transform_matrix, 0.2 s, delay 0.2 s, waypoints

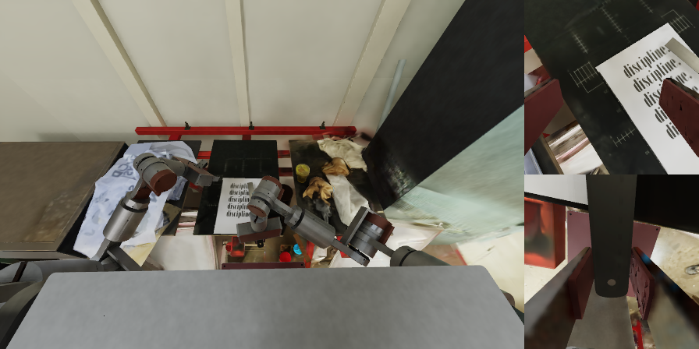R 271 15 45, -1 0 -100, 16 -99 -1, 26. L 522 229 161, 46 -33 -83, -58 -81 0, 74. Base. Head 0 54. Camera 64 4 795, 58 0 -81, -1 -100 -1
right matrix: 0.987 0.162 -0.009 0.271 0.162 -0.987 0.004 0.015 -0.008 -0.005 -1.000 0.045; gripper: 0.026
left matrix: 0.673 -0.581 0.459 0.522 -0.479 -0.814 -0.328 0.229 0.564 0.000 -0.826 0.161; gripper: 0.074
base: 0.000 0.000 0.000
head: 0.000 0.949

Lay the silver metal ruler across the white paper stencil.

right matrix: 0.607 0.795 -0.004 0.329 0.795 -0.607 0.000 -0.003 -0.002 -0.003 -1.000 0.045; gripper: 0.000
left matrix: 0.671 -0.583 0.458 0.522 -0.483 -0.812 -0.328 0.230 0.563 -0.001 -0.826 0.161; gripper: 0.075
base: 0.000 0.000 0.001
head: 0.000 0.944
